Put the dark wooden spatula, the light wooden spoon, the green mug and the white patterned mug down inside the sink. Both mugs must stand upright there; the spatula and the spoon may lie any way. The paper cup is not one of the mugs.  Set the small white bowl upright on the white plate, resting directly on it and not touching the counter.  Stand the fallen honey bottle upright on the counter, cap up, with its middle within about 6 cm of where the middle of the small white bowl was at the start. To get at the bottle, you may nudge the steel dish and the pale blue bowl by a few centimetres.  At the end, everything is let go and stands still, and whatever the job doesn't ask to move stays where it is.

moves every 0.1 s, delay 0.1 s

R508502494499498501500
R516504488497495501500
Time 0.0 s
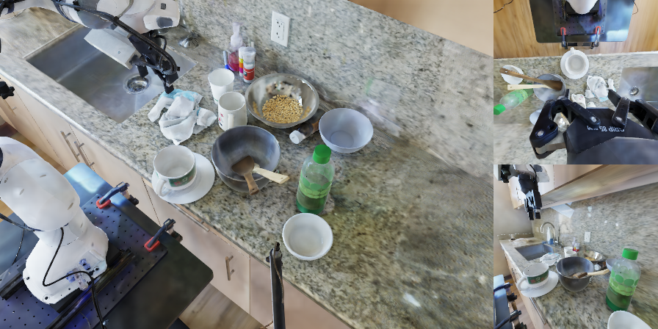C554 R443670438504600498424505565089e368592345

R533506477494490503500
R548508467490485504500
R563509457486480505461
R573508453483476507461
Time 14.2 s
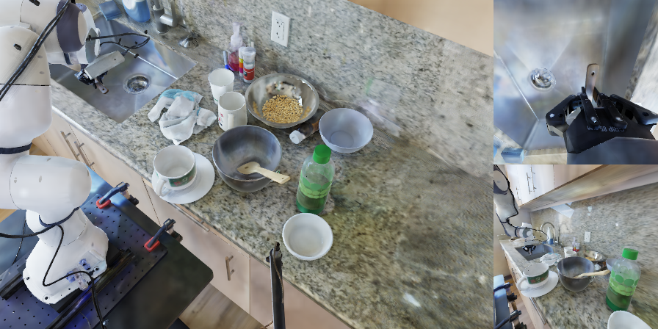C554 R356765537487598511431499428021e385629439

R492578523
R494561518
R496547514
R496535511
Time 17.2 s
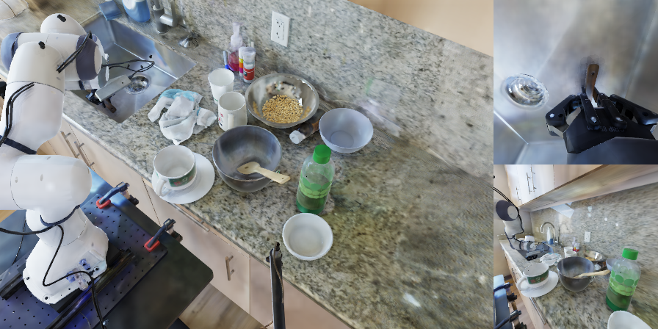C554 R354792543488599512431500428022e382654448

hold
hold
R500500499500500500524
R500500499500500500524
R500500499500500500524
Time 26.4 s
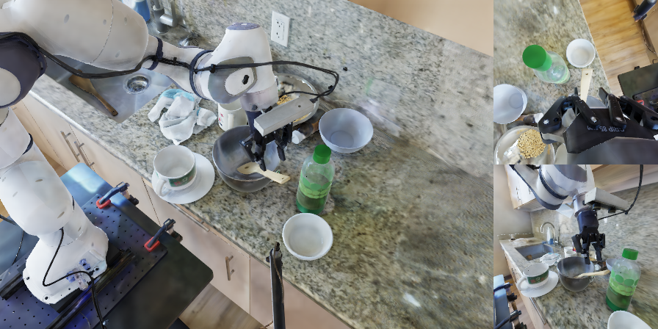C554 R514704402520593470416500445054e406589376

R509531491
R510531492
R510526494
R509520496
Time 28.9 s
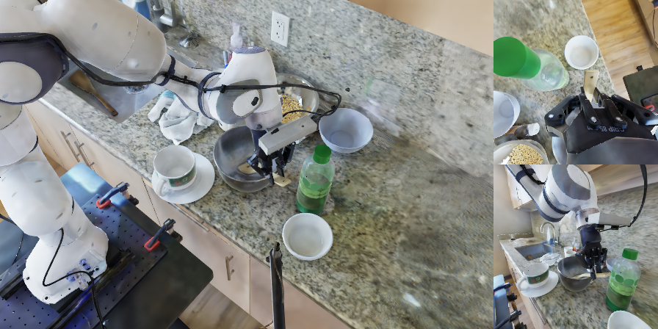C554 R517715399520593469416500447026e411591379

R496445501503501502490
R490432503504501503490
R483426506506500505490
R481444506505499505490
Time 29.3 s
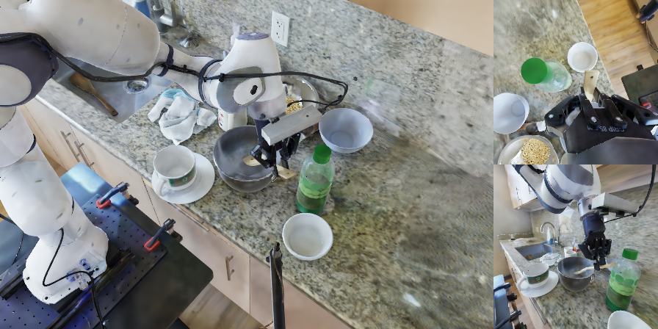C554 R519702399520593470414502449026e407590376

R482463505504498505490
R484481504502497505490
R486491503502497505490
R487494503502497505490
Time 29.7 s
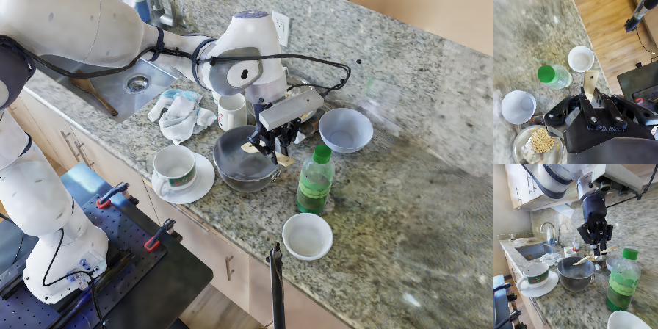C554 R518694400520594471414503450026e403588373

R487494503502497505490
R489493503501498504490
R492492502
R496494501
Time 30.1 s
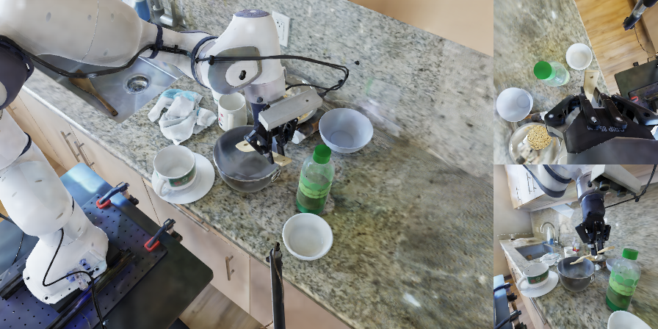C554 R515693400517595473415500448026e402588373

R499496500
hold
hold
R501502500
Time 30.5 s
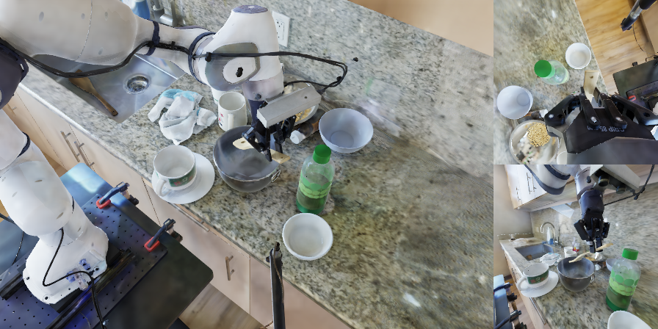C554 R514692400516595473415500448026e401588372

R501502500
R501502500
R501502500
R501502500
R501502500
R501502500
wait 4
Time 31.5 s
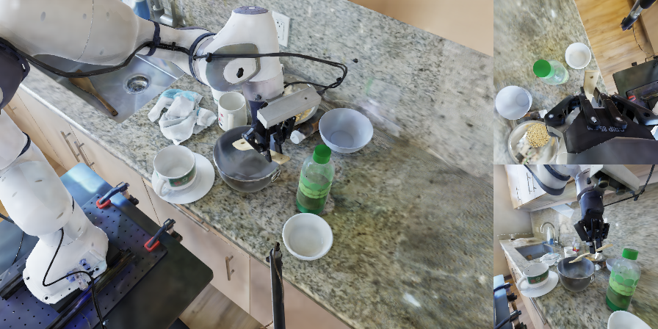C554 R514693400516595473415500448026e401588372

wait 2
R499489501
R497480502
R489466506
R481456510
R466455526
R454458539
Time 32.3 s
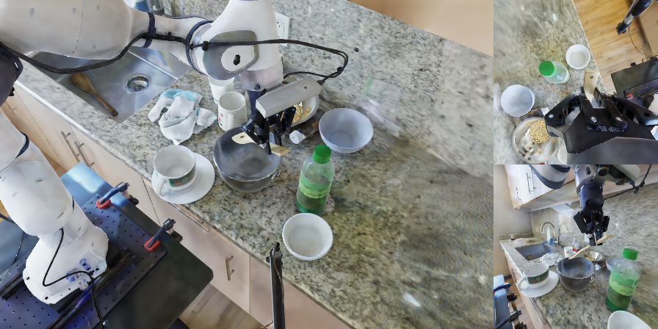C554 R512683403517595472415500447026e398587370

R443468553
R437476561
R435487563502501500490
R434495563504502501490
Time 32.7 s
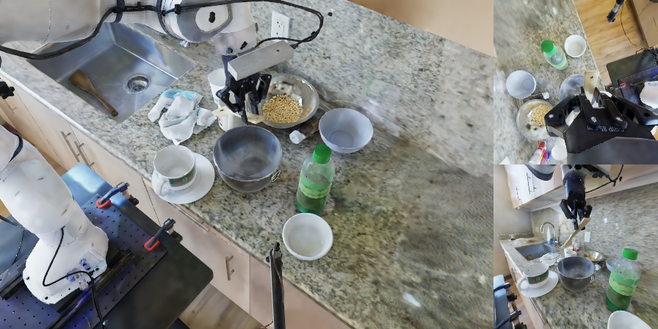C554 R495674422517595473415500447026e391587368

R435503561506503502490
R436507559507504504490
R437513558509504504490
R438516558510504505490
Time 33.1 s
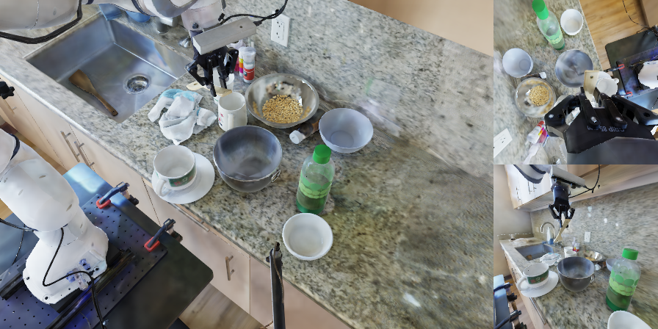C554 R476676443513597480415501448026e389586368

R440521558510504505490
R442526559511504504490
R445532560512505504490
R446537560512505505490
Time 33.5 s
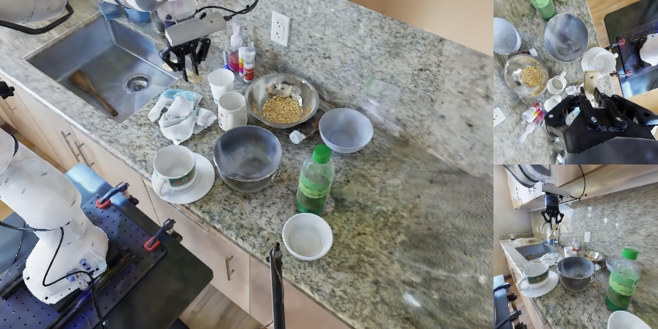C554 R456682461506599491413501450026e388586371

R447541559512505505490
R449544558512505505490
R450547557512505505490
R450550555512505505490
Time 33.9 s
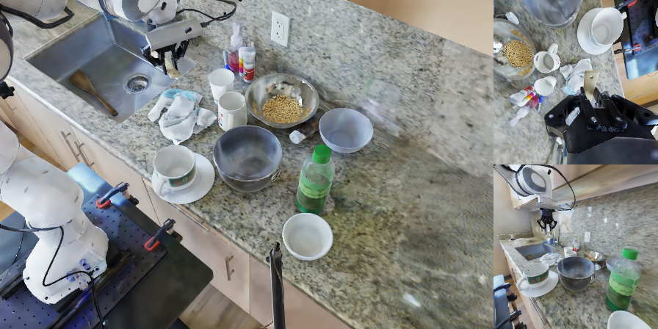C554 R439693480499600503411501454026e390587377

R451553554512504505490
R452555553511504505490
R454557552510504504490
R455559552510504504490
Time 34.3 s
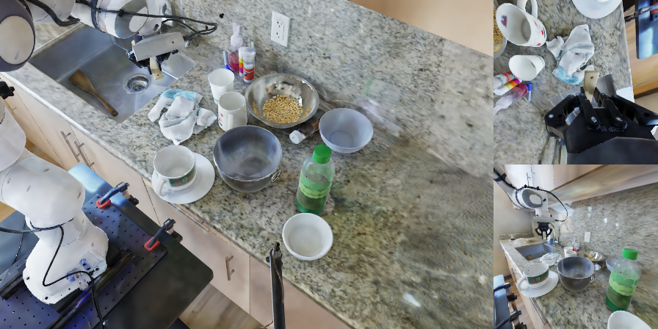C554 R423709496493599515410500456026e393590388

R455561552509504504490
R456562551509504504490
R457562552506503502490
R458562555503502501490
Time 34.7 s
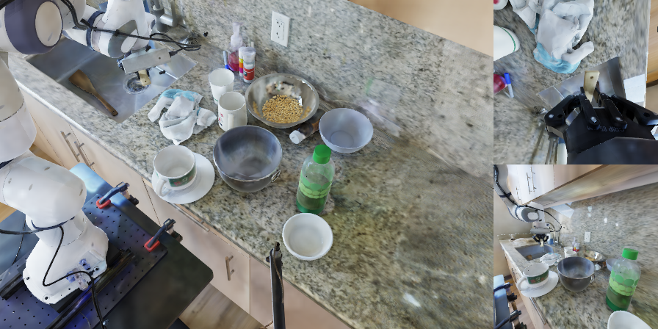C554 R408727510490597523409500459026e396596404

R458563557
R460565558
R463568558
R465570558
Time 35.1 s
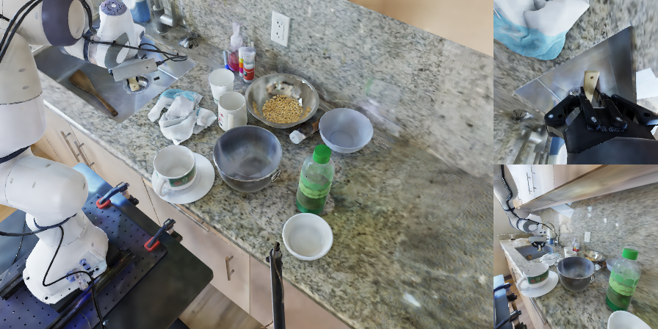C554 R393745523487596524408498460026e396608421

R466571558
R466572558502500497490
R467572558502500497490
R467572557502499497490
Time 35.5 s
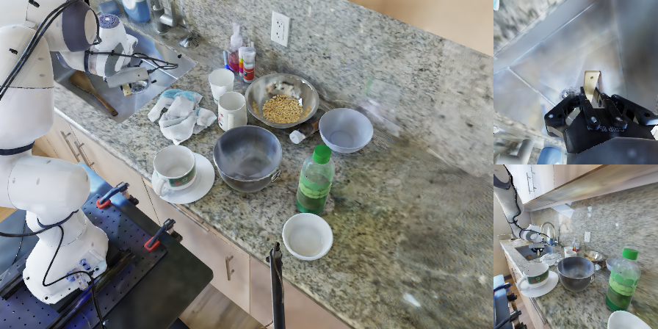C554 R380765536487596523408497461026e391626436

R472566552502499497490
R477559547502499497490
R487548536502499497490
R495538527501499497490
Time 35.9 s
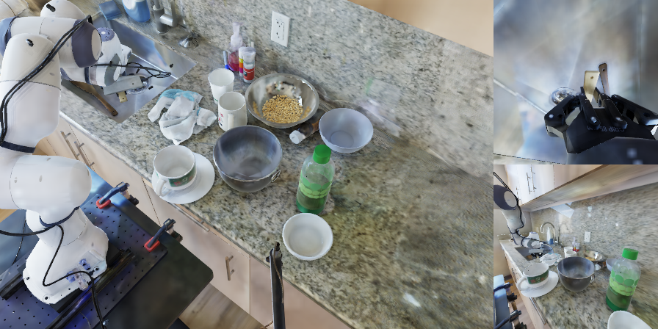C554 R371783547487596524408498461026e386644445

R501529518501499497490
R504523512500499497490
R504514509500499497490
R503507507500499497490
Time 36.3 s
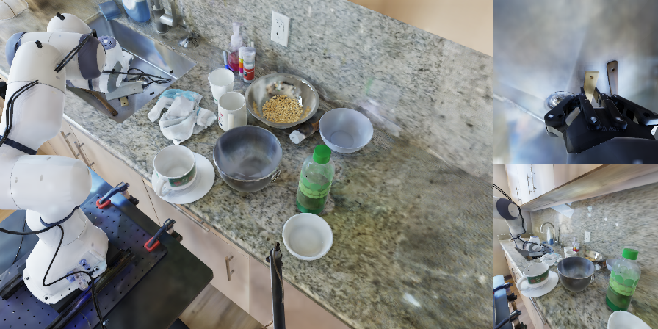C554 R370791550487596525408498461026e385654448

R502502505500499497490
R502499504500499497490
R502499503500499497490
R502499502499499497490
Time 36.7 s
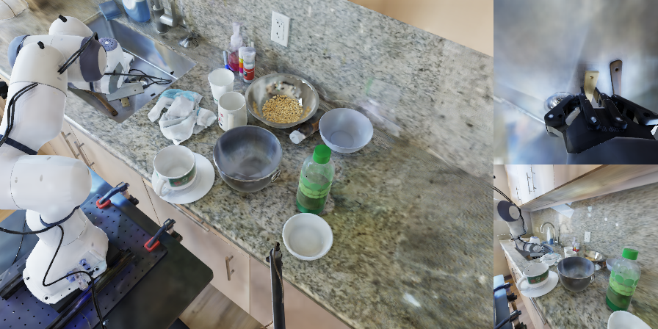C554 R370792551488596525408498461026e385656448

hold
hold
hold
hold
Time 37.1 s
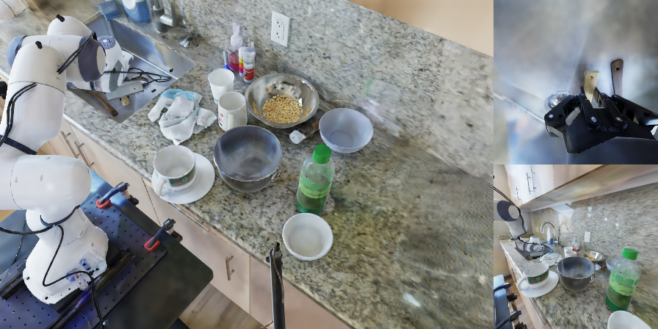C554 R371791552490596525408500460026e384656448

hold
R500501500500500500524
R500500500500500500524
R500500500500500500524
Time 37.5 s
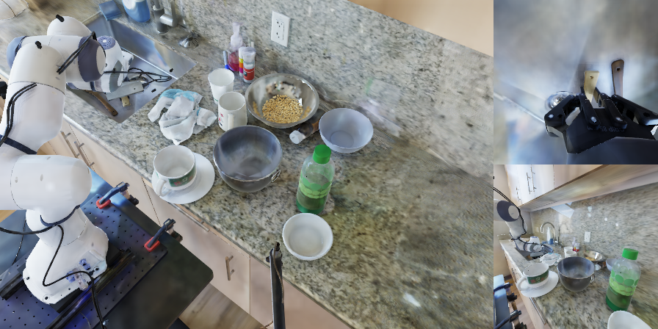C554 R371792552490596525408500460034e384656448

R500500500500500500516
R500500499500500500506
hold
hold
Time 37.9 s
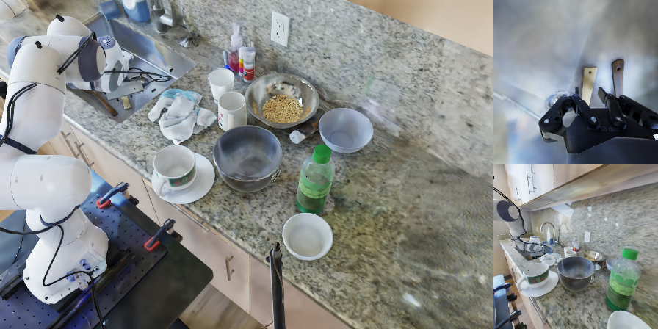C554 R371792552490596525408500460050e384655448

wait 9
R501490497
R501481494
R507462487
R512445480
R524430468500500500492
R534423457499500501492
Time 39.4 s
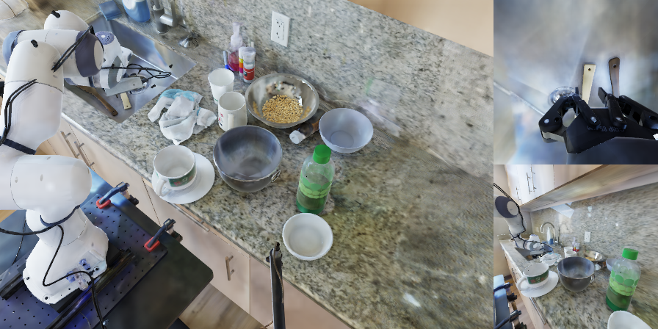C554 R373782551490596525408501461048e386647446

R543423447498499500494
R546425441497497500500
R547430437495495500500
R546433435494495501500
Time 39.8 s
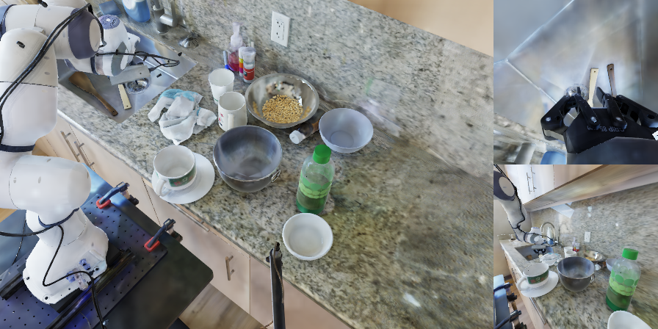C554 R388762541492597524407502463042e392627437

R546435436494494501500
R546436438494494500500
R546437440494494500500
R546437442495494500500
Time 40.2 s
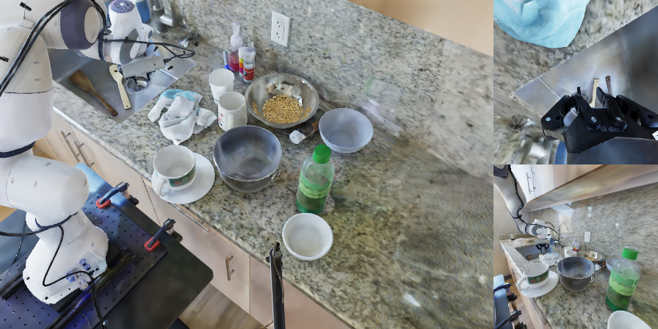C554 R406745527493598518408500462042e399611424

R546438445495494500500
R547438446495494500500
R548440448495495500500
R549441450495495500500
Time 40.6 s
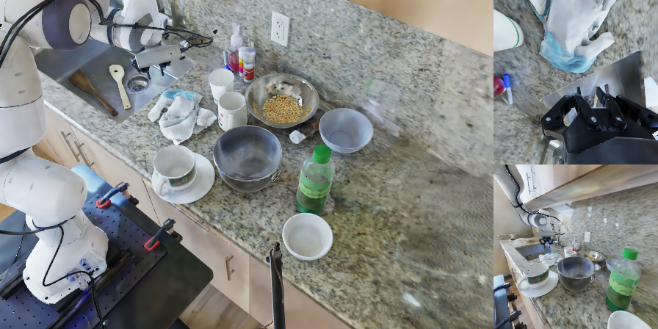C554 R423728515493599512408499460042e401601411

R552445450495494499500
R554448451495494499500
R557456450495494499500
R560461451495494500500
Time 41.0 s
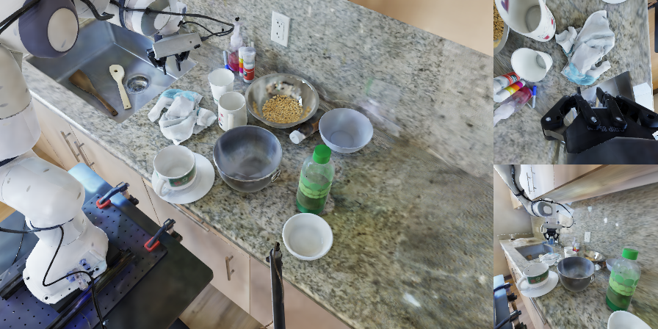C554 R441713501495600506409498459042e402595400

R563473452496494500500
R566482453496494500500
R563497455496494500500
R560509457497494500500
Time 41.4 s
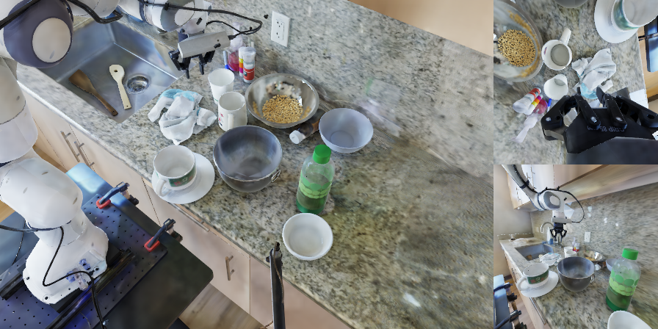C554 R463707487497600501409497458042e404593395

R545522469498494501500
R533533479498495501500
R518534492499495501500
R509532502501495500500
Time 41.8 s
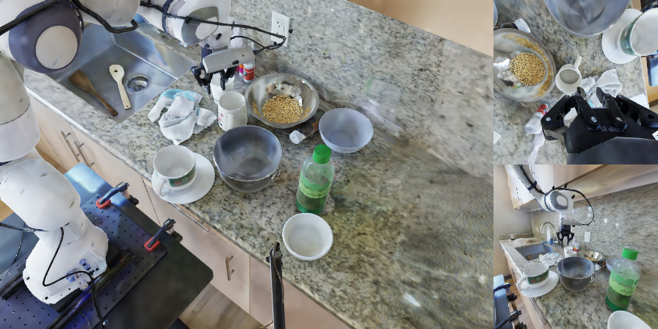C554 R475714476496600497409495458042e408595396

R504520506502495500500
R503510506502495500500
R502502506502496500500
R502499506503496500500
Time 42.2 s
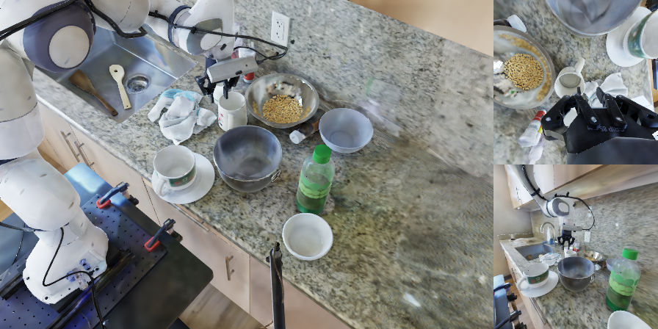C554 R475719476496600496410494457042e411597398

R502498506503496500500
R502498506503496500500
R501499505502497500500
R500499504
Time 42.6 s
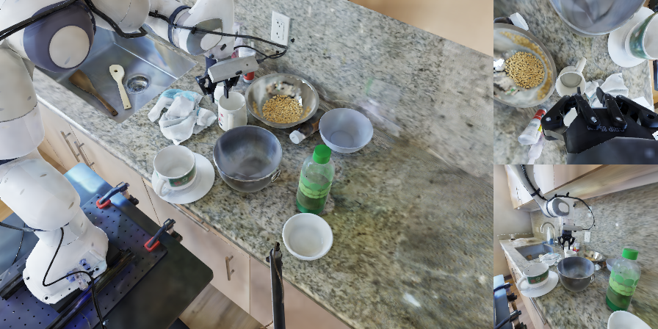C554 R476719477497600497411496455042e411597398

R500499503
R500500502
hold
hold
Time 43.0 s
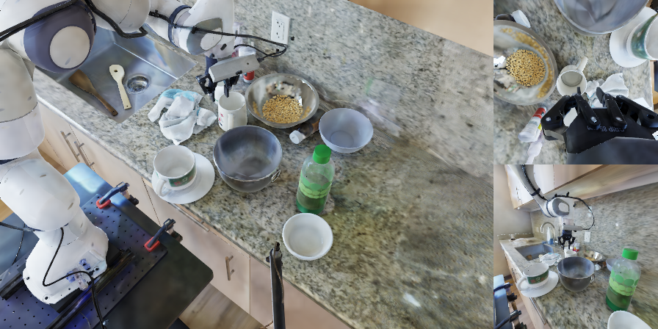C554 R476719478497600498411496454042e411597398

hold
hold
R498508501
R498515500
R498524499
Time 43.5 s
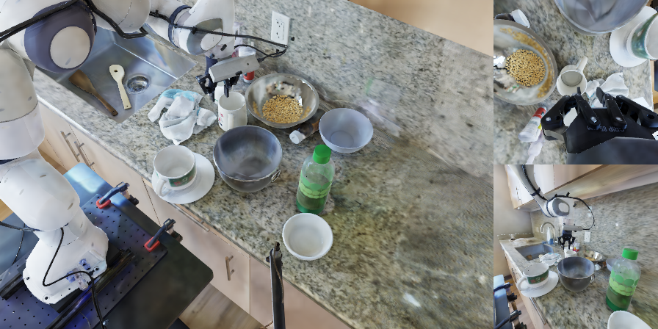C554 R476720478496600498411496454042e412597399

R498532498
R497534497
R496534497
R496526497
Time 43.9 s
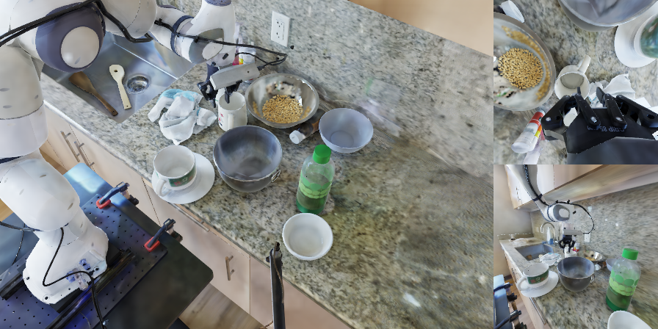C554 R476729478496600498411496454042e414600402

R497519497
R497511497
R497505497
R497502497501500500460
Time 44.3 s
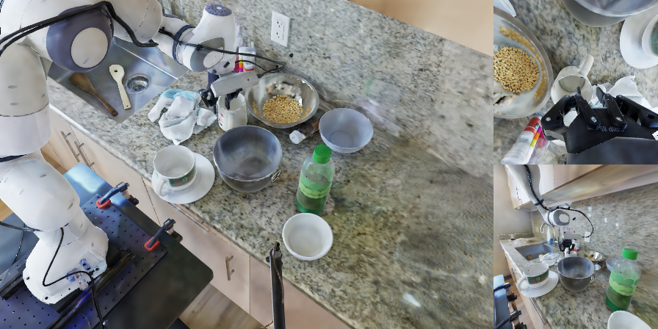C554 R476733478496600498411496454042e416601404

R497500497501499500460
R497501496500499500462
R496500496500500500472
R497500497500500500482
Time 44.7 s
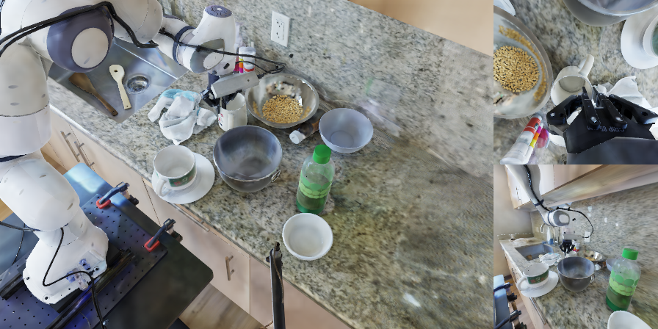C554 R476734478496600498411495454007e416601404

R498498497500500500493
R498498498500500500495
R498498498500500500495
R498498498500500500495
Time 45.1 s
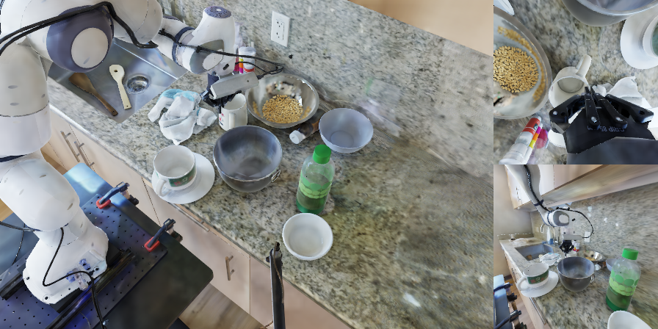C554 R476734478496600498411496454005e416601404

R498498498
R499498499
hold
hold
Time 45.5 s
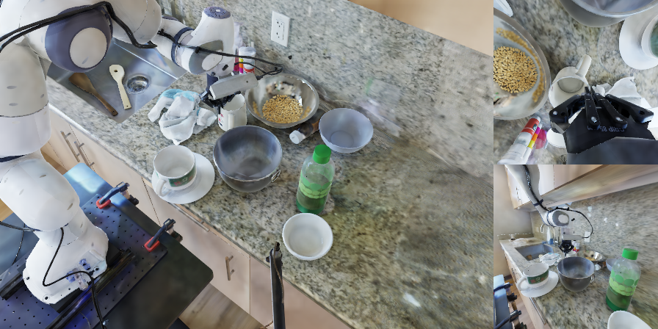C554 R475734477496600498411496454005e415601403

hold
R501498501
R501498501
R501498501
R501498501
R501498501
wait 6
R499493497
R499486494
R497473488
